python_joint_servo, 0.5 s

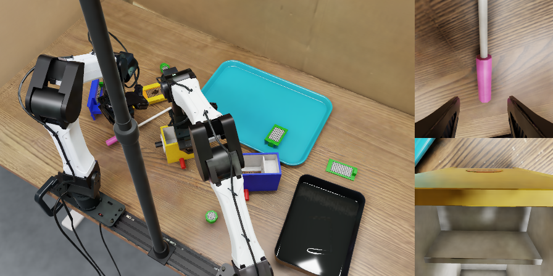R joints 52 140 122 -74 0 97, 296 124 59, 2 0 -100, -69 -72 -1, 90. L joints 14 94 56 -59 -6 34, 227 325 67, -15 6 -99, -37 -93 0, 45. Camera -259 -285 1067, 48 29 -83, 51 -86 -1
right.servo_j([0.909, 2.443, 2.138, -1.283, 0.001, 1.689])
right.gripper.move(0.090)
left.servo_j([0.252, 1.644, 0.973, -1.034, -0.106, 0.598])
left.gripper.move(0.045)

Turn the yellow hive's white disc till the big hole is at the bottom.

right.servo_j([0.910, 2.443, 2.138, -1.286, 0.001, 1.689])
right.gripper.move(0.029)
left.gripper.move(0.046)
